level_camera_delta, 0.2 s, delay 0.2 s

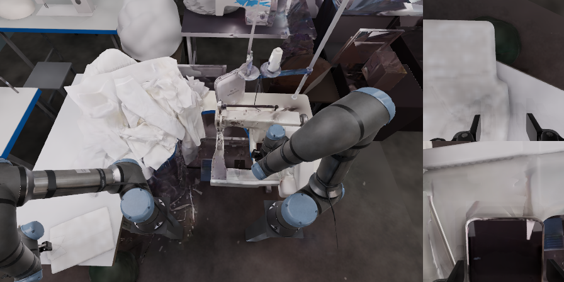R 301 1110 477, 4 100 -1, -99 4 11, 88. L -813 1172 21, 0 100 0, -92 0 -40, 52. Camera 1166, 0 88 48, 100 0 0

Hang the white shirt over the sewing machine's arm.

R500509500501500500460 L501507499500500500448
